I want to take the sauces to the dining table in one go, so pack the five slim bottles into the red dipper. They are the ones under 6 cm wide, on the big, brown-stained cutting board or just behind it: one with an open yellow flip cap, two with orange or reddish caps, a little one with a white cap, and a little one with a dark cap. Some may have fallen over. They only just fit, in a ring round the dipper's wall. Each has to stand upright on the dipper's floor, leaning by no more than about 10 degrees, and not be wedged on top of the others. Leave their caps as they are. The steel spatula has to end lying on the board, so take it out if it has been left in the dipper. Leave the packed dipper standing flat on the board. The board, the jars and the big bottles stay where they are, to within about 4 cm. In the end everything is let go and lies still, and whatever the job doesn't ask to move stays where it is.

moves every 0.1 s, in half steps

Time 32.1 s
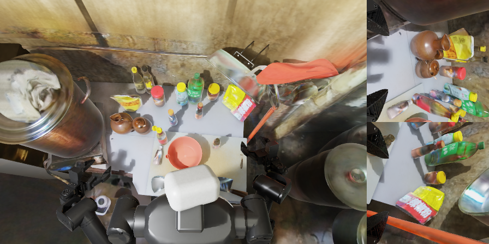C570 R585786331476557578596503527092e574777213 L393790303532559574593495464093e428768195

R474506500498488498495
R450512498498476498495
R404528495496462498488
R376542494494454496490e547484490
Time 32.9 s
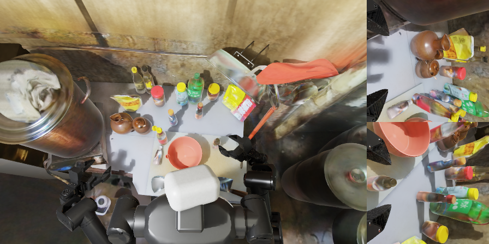C570 R552798330448563558575501566073e587774214 L393790303532559574593495464093e428768195

R481526507498492498500
R494508502
hold
hold
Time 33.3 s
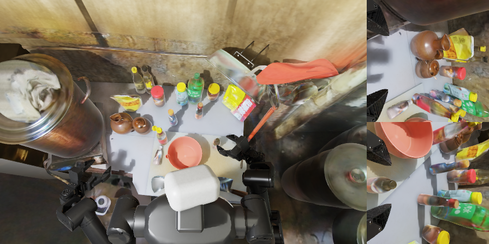C570 R549801331447564556573500568071e587774216 L393790303532559574593495464093e428768195

R489524511500500500487
R480546523500500498487
R476556520498500500481
R477548518500500502487
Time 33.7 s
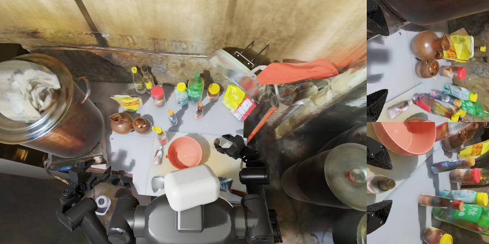C570 R547808334448564556573500569057e586775217 L393790303532559574593495464093e428768195

R485536513500500500488
R489524509498500500493e507500509
R494510506500500500460e513496507
R498506502500500500460
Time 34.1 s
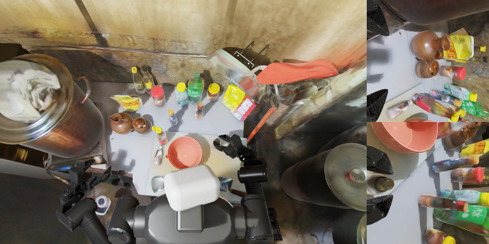C570 R545813337448564556573500568038e586776218 L393790303532559574593495464093e428768195

R498504498500500500463
R498504498498500500478
R498504498498500500478
R498504498498500500478
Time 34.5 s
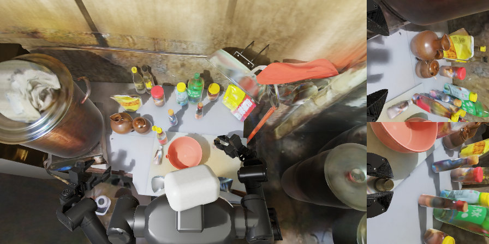C570 R545813337448564556573500568023e586776219 L393790303532559574593495464093e428768195

R500504496
R500504496
R500504498
R500504498
R500478498500496500490
R498452498500492500490
R481412492502480500490
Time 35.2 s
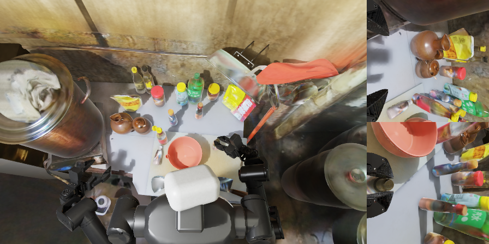C570 R543808334445565552570502572023e589775221 L393790303532559574593495464093e428768195

R461386487506470500490
R442380475508464499490
R432386467506462498490
R417402455506460500490
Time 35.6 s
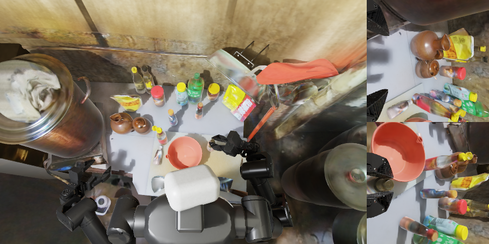C570 R532788327434565537550502586023e598772233 L393790303532559574593495464093e428768195

R408418449506460500490
R397448436504460500490
R393466435506460500490
R397494436502464500490
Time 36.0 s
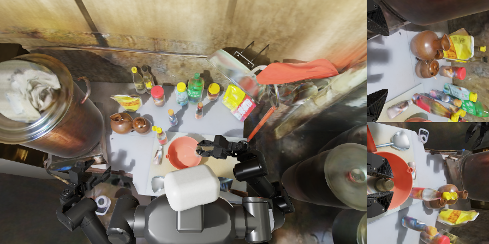C570 R514780316426564521528501596023e601770244 L393790303532559574593495464093e428768195

R406510441502470500490
R435518459502476500490
R458518477502480502490
R482510495502490500490
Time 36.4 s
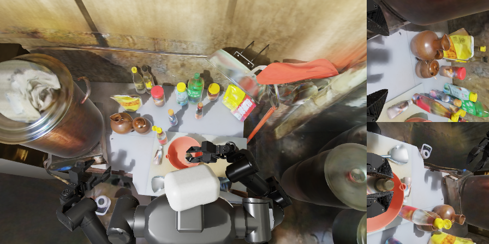C570 R500784307424564507510501599023e599770248 L393790303532559574593495464093e428768195

R496502498
R500494502
R500492504
R498492504
R498492504
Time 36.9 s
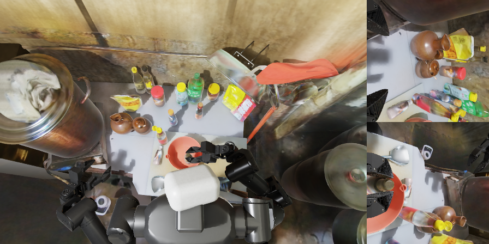C570 R500784307424565507510501600023e599770249 L393790303532559574593495464093e428768195

R498496502
hold
hold
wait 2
R500528502
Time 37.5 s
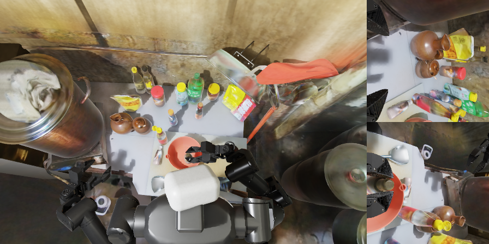C570 R500784307424564507509499600023e599770248 L393790303532559574593495464093e428768195

R500560502500500504490
R504592496
R508604495
R506592494
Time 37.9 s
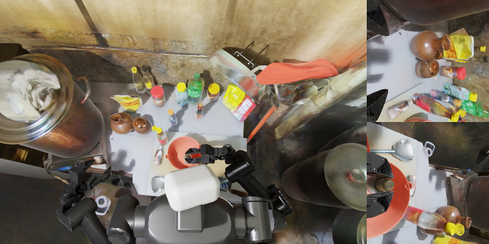C570 R499799308422562508509499600023e599771239 L393790303532559574593495464093e428768195

R505578492
R504558494
R504546494
R502532494
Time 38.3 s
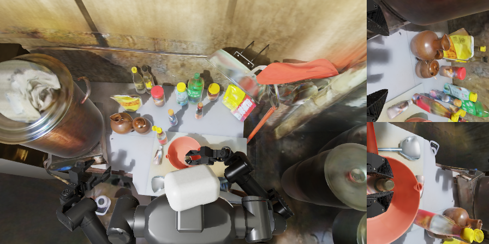C570 R500809308422563508509500600023e599771235 L393790303532559574593495464093e428768195

R502526496
R500516496
R500510496
R500504496
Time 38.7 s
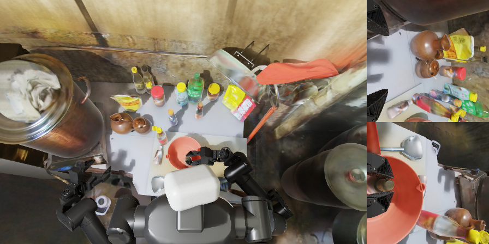C570 R500811308423563507510500600023e599771234 L393790303532559574593495464093e428768195

R500504496
R500504498
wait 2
R500502498500500500517
R500502498500500500517
R500502498500500500515
R502500500500500500506
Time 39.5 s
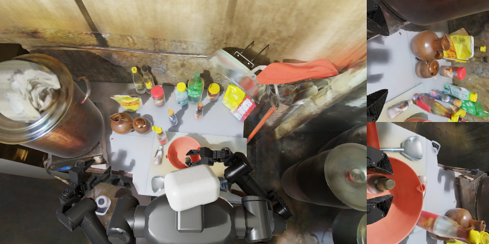C570 R500812307423563507509500600037e599771234 L393790303532559574593495464093e428768195

hold
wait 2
R516476499500502500500
R528452498500504500500
R542430533502510500505
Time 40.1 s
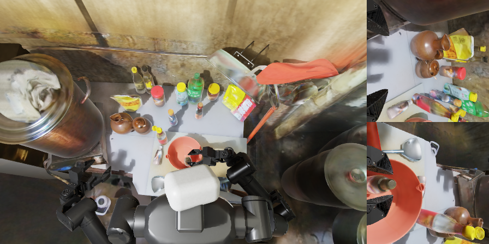C570 R504806307423563508512501599039e601770235 L393790303532559574593495464093e428768195

R551424566502514500505
R550432606504516498510
R542442626504516500507
R539450637504520502510
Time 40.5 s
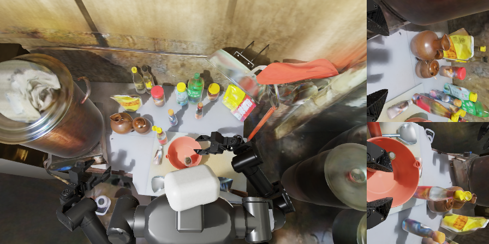C570 R512796323424563515520501598047e601770243 L393790303532559574593495464093e428768195

R539454639504524502507
R535460637502528502509
R533464637502530502506
R533468639504532502508
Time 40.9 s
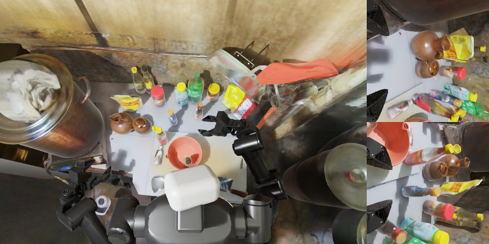C570 R520789350428563530539501592056e595769259 L393790303532559574593495464093e428768195

R533474639502532500506
R528488631498530496509
R519498622498530494507
R503510585498522496507
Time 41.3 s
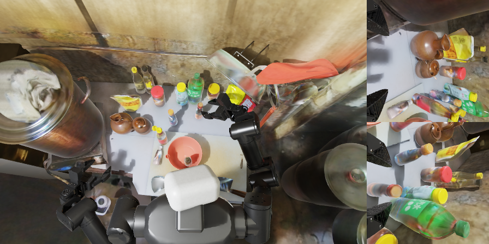C570 R527788378439565546560500580066e586766274 L393790303532559574593495464093e428768195

R492516550498514498505
R492512521498506500500
R494502506
R498496502
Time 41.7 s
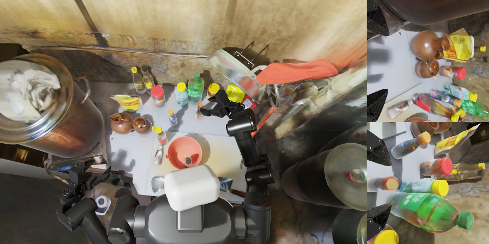C570 R526790383441565548564501577070e583765277 L393790303532559574593495464093e428768195

R496496502
R496496502
R498496502
R498496502
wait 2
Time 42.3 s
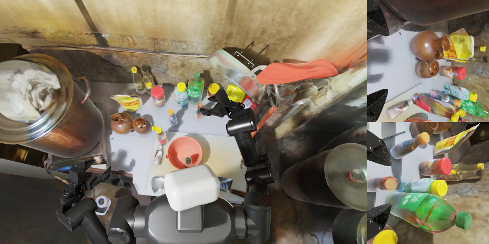C570 R526790383441565548564500577070e582765277 L393790303532559574593495464093e428768195

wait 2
R489524507500500500494
R479548514500502500494
R477560512498502498490
R479556508498500498493
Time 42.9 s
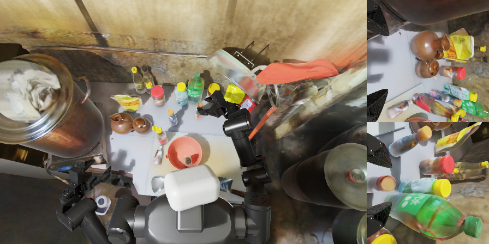C570 R522797386442565549564500577062e579767277 L393790303532559574593495464093e428768195

R485538507500500500493
R492530503
R498516502498500500460e512494503
R502508500498500500460e518492503
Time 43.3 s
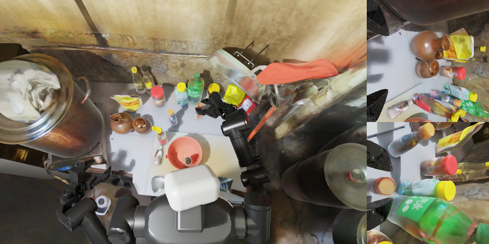C570 R520802387441565548564501577041e578767277 L393790303532559574593495464093e428768195

R506502502500500498460
R504502500500500498468
R504502500500500498468
R504502500500500498468
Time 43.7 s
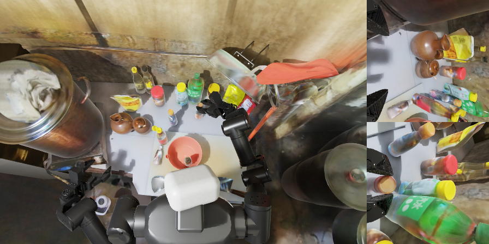C570 R520802387441565548564501577033e579766277 L393790303532559574593495464093e428768195

R504502500
R504502500
R504502500
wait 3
R500472498500494500490
R498440496500488500490
R489404461504472500490
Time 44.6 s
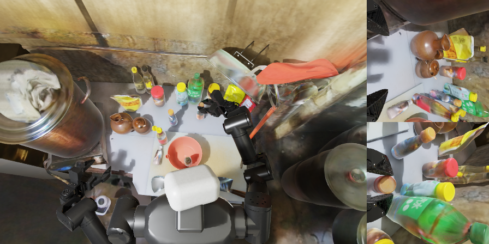C570 R521796384439567543559501581033e583763279 L393790303532559574593495464093e428768195

R476384424506458502490
R474392398504452502490
R474400390504452500490
R475414380504452500490
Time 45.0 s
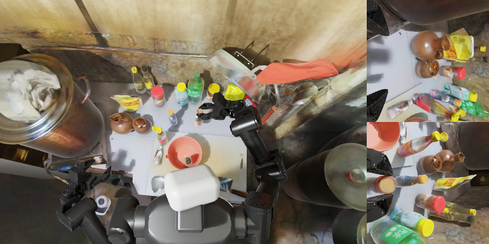C570 R517779366429566524534501594033e593758279 L393790303532559574593495464093e428768195

R474424372502450500490
R474444364502450502490
R473456361504450502490
R472480363502454502490
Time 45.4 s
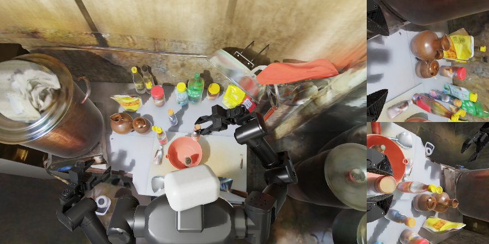C570 R512767336424565496495500600033e602754276 L393790303532559574593495464093e428768195

R472496369502458500490
R479512404500466500490
R485518437500472502490
R494512473500486502490
